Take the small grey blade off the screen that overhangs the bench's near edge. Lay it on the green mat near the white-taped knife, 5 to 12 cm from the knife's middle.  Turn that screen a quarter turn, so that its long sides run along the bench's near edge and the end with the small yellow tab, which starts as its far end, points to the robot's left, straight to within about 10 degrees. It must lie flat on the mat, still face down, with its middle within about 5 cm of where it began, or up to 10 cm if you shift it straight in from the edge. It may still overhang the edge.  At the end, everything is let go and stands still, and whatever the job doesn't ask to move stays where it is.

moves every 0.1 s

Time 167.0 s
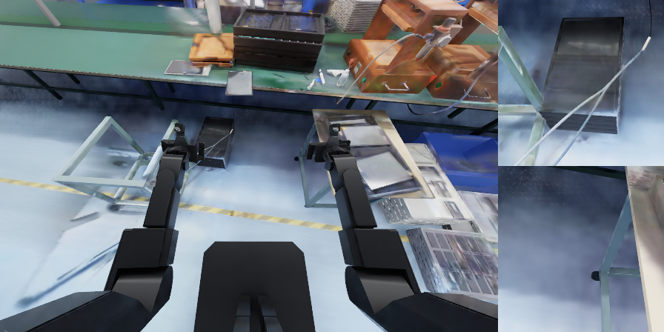C560 R575629351507553585599488499099e581606233 L440628351490551585599516502099e435606232

R493499498498495497460 B500500497
R487497496496491493460
R483494495495487490460
R481490495496485488465
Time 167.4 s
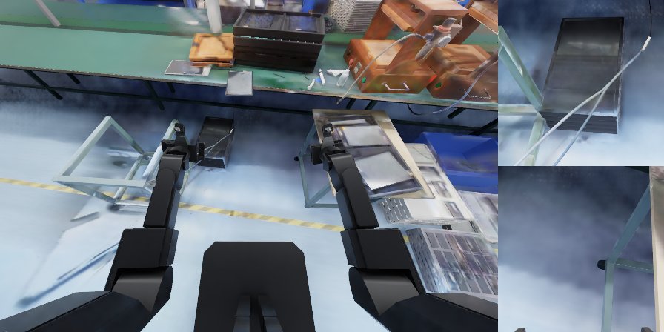C560 R570630349501559581597481513043e584606234 L440628351490551585599516502099e435606232

R481490495496485488481
R480489496496485488494
R480488497496484488500
R480486498496484488500
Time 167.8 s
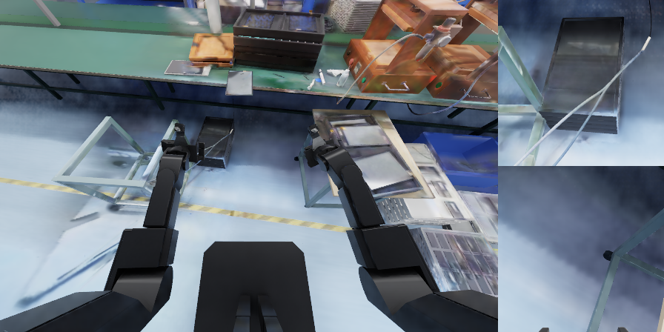C560 R561629346493567574589470536029e589603237 L440628351490551585599516502099e435606232

R480487498496485488500
R479488498496484489500
R478489497496484489500
R481489497496485489500
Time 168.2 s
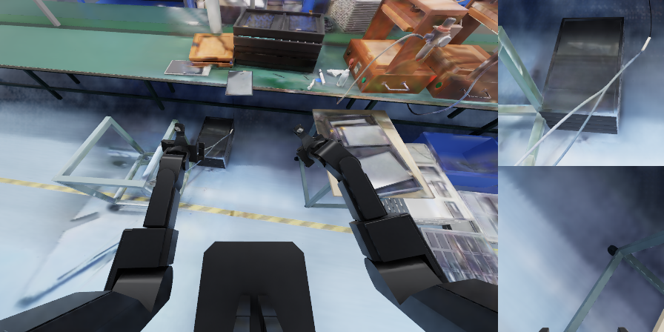C560 R552627343489575565573462556029e593601243 L440628351490551585599516502099e435606232

R479489497496484490500
R478490497496484490500
R479490497495485490500
R478491496495485490500
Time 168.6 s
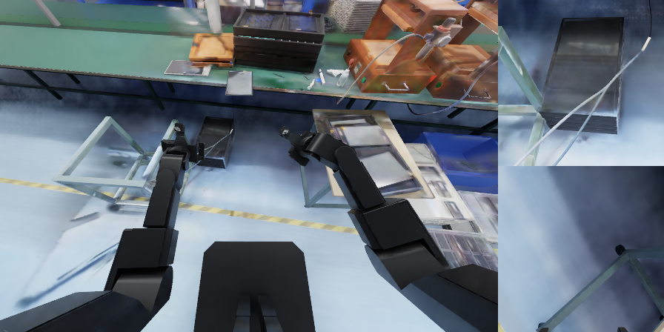C560 R543624341487582555553459574029e594598252 L440628351490551585599516502099e435606232

R478491497496484490500
R478493496495484490500
R478494496494485490500
R477494496494485490500
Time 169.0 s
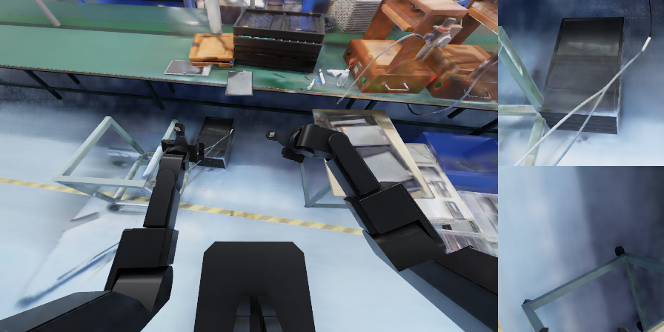C560 R536621338489588546529459586029e593594261 L440628351490551585599516502099e435606232

R475496496494485490500
R472496495494485491500
R474496495494485491500
R478497496494487492500e494483530
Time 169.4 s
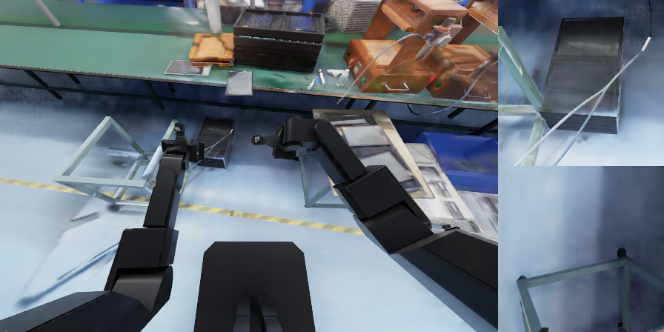C560 R527620335492593535505465594029e589591271 L440628351490551585599516502099e435606232

R484498499496491494500e499482526
R491499500498492493500
R493501497497494495500
R492501498497495496500e502483519
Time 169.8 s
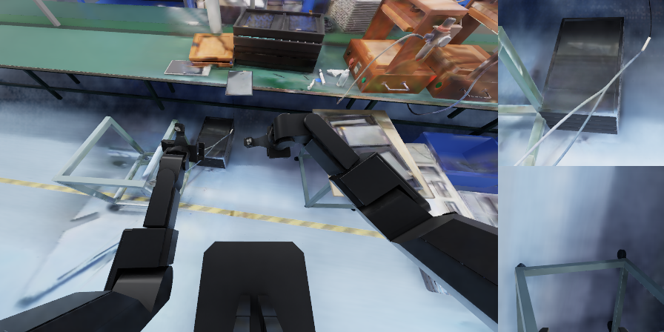C560 R522619334496595530494470595029e588586279 L440628351490551585599516502099e435606232

R491499499497495497500e505479521
R496497501499494495500
R502501501498497495500
R500503499498496495500e504481517
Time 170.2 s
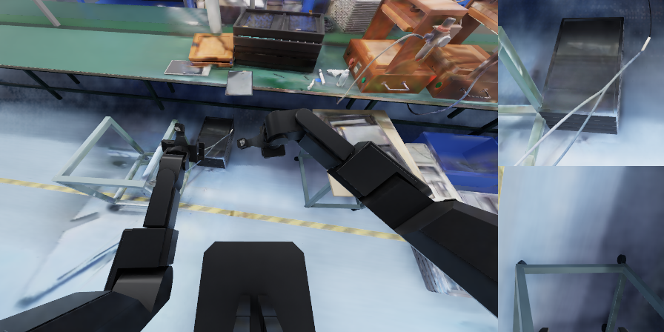C560 R518618333497596527486473595029e587580285 L440628351490551585599516502099e435606232

R497501499498496497500e506477519
R504499503501498497500
R508501503
R506503501
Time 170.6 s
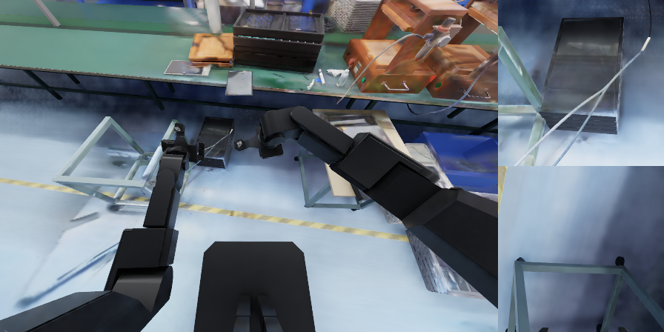C560 R517618333498596527482473595029e588575289 L440628351490551585599516502099e435606232

R505502501
R504502501
R504502501
R503501501
